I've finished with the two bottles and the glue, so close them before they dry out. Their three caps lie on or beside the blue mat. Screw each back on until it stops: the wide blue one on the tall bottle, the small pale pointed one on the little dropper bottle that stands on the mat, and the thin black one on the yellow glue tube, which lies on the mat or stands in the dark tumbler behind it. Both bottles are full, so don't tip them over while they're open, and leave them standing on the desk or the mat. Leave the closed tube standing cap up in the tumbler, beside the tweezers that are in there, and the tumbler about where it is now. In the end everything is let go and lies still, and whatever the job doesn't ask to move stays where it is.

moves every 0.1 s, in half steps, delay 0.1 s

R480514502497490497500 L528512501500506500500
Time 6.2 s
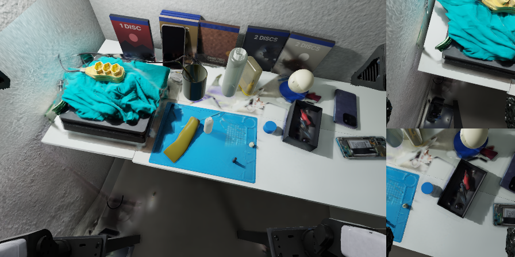C563 R584564310496589546600502506094 L409565305498589546600501503094

R461526506493480495500 L555526503500512500500
R449536509492474493500 L572534503502516501500
R447536513493470491492 L576526503506514500500
R448538518494470489492 L571516505513510501500
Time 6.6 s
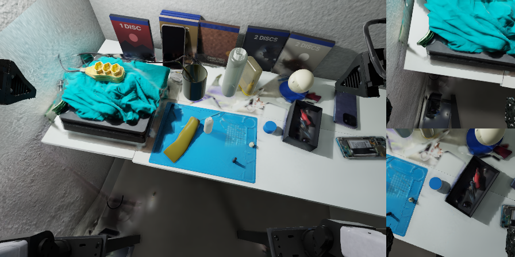C563 R578568310492591541599501516092 L418572305503591542600499494094

R451536519495470487495 L570514509513508501500
R449538518495470487495 L570518509513508501500
R449538518495470487495 L571520512513508499500
R451538519494470489500 L569520511512508498500
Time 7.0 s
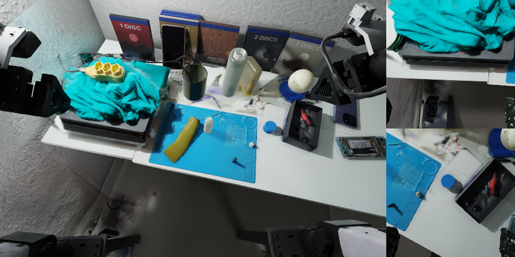C563 R567575312490593535594498534082 L433578304508591541598500482094

R449540518494468489495 L570518513513508499500
R449540518494468489500 L572516514513508499500
R448540516495468487500 L572520514512508498500
R448540516495468487500 L571522516512508498500
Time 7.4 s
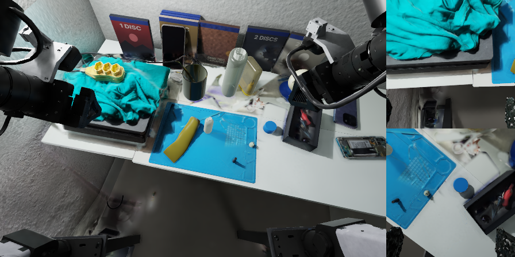C563 R559581313488595529588496547077 L444583304511590542597500474094

R448542516492468488500 L572528519510508497500
R448542516492468488500 L574532519507508499500
R448542516492468488492 L578536521507510499500
R446538515494466489492 L579534519507510499500
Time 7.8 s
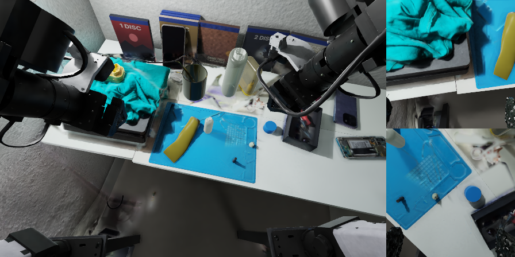C563 R550588315489597522579495561076 L456588305516589542594500465094

R446534515496468490495 L577534518508510497500
R446532517496466490495 L579534519508510497500
R443528518496466490495 L581534518508510497500
R444524520497466492500 L581534518507512499500
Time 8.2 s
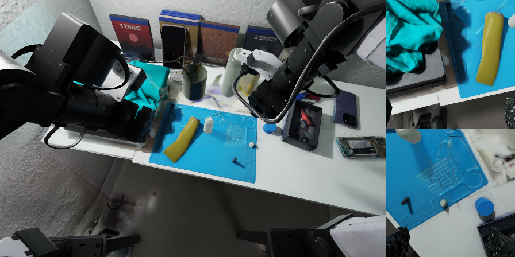C563 R540596316491599513566496575065 L470595306520589541590500456094

R438528520495464491495 L556522516505506498500
R433534520494460489500 L528510516505500498500
R444528516495466491500 L509498515508496497500
R445530512493466491500 L504494510507496499500
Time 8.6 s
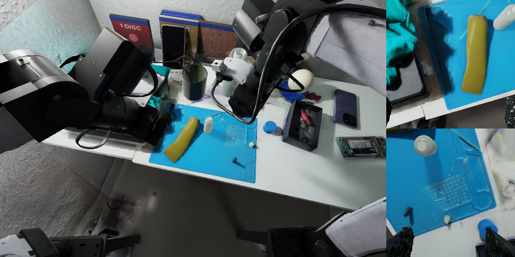C563 R531602318493599508553497585061 L476598306522589540588500452094

R452526511493468491500 L503496508505496498500
R450524512493468491500 L502498505
R467520502495476491500 L502498505
R477516497493478491491
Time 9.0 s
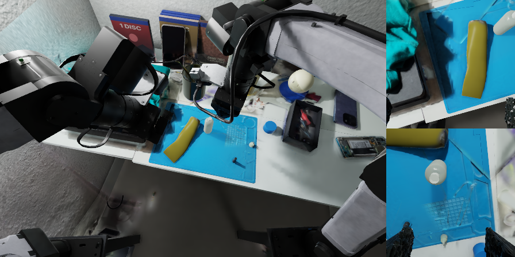C563 R521607321495600505538498592061 L477597308522588542588500453094

R484512498493480491491
R480512501493482491500
R486516492491484490500
R490514487489484489500
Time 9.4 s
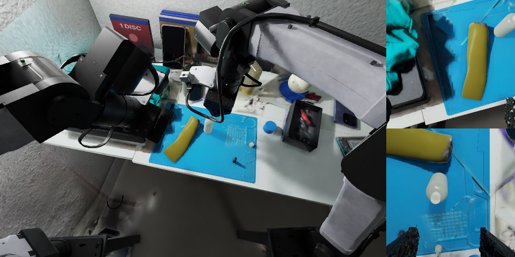C563 R517609323495600505532497595052 L477597308522588542589500454094

R495510487489486489500
R495510487489486489500
R497512486489488489500
R499510482489488489500
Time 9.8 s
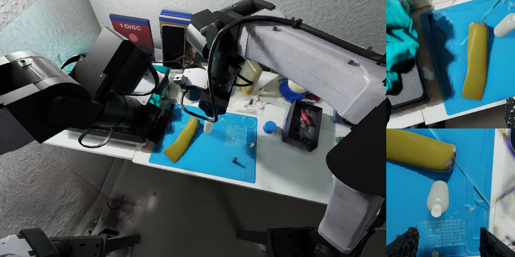C563 R514611324496600504527498596052 L477597308522588542589500454094

R502508484491490490500
R507504483491492490500
R509502484490494492500
R510502485490496492500
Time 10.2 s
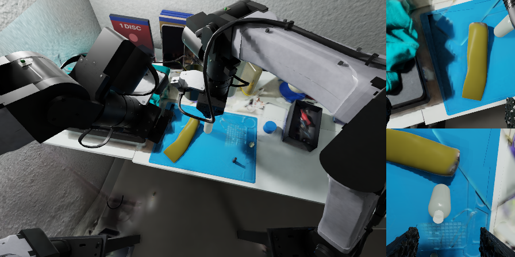C563 R513612324497600503524498597052 L477597308522588542589500454094

R511502483490496492500
R511502483490496492500
R510502485492498493500
R507502488494498493500
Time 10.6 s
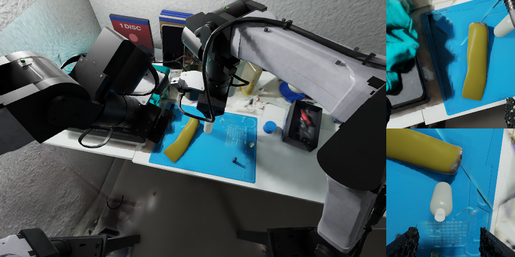C563 R514612323498600501523500597052 L477597308522588542589500454094

R506500491
R502500496
hold
hold
